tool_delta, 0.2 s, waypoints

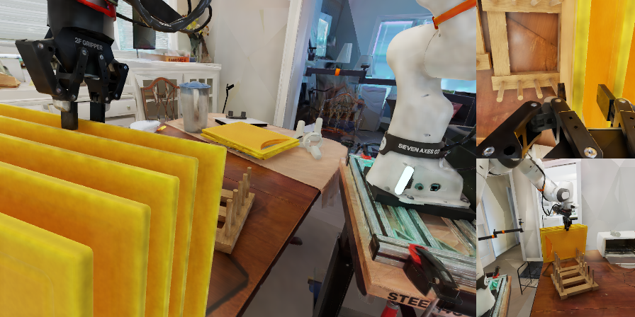R -211 101 320, -6 98 -19, -31 -20 -93, 38. Camera 420, 3 41 91, 100 -7 0

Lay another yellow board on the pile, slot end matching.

R500504533500500500499
